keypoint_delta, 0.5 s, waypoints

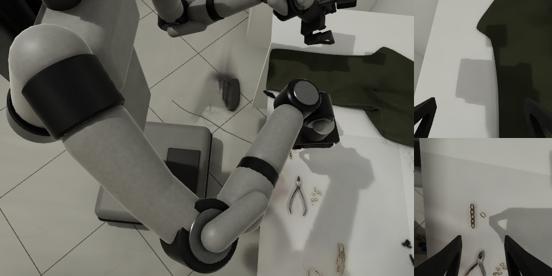R 236 677 248, 1 100 0, 100 -1 5, 43. L 340 630 573, 78 63 6, -11 23 -97, 89. Base. Camera 739, 0 93 36, 100 0 0

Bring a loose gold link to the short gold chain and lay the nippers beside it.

R497487499496500499505499500 L500500500501499505500501496 B500500500
